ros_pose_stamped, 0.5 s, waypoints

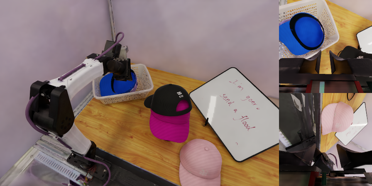R 14 -194 106, 71 13 -70, 68 13 72, 80. L 397 293 210, 72 -9 -69, 15 -95 28, 28. Camera -121 -4 732, 62 28 -73, 41 -91 -1
right_pose: {position: {x: 0.0145, y: -0.1944, z: 0.1062}, orientation: {x: 0.588, y: 0.709, z: 0.298, w: 0.250}}
right_gripper: {position: 0.0798}
left_pose: {position: {x: 0.3974, y: 0.2935, z: 0.2099}, orientation: {x: 0.910, y: 0.125, z: 0.383, w: 0.100}}
left_gripper: {position: 0.0277}

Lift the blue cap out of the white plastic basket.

right_gripper: {position: 0.0796}
left_pose: {position: {x: 0.4218, y: 0.2858, z: 0.1787}, orientation: {x: 0.919, y: 0.011, z: 0.393, w: 0.000}}
left_gripper: {position: 0.0285}
